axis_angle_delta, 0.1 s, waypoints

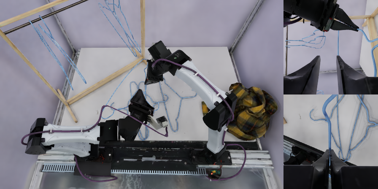R 313 28 250, 32 46 -83, 13 -89 -44, 3. L 198 51 322, 91 -40 -9, -8 5 -100, 29. Camera -160 16 962, 49 4 -87, 3 -100 -3

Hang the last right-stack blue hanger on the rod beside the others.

right position: 0.1 0.2 -0.4; rotation: -0.31 0.66 0.69 0.7; gripper: 0.0
left position: -1.3 -1.1 -2.3; rotation: 0.92 -0.14 0.37 5.3; gripper: 3.0
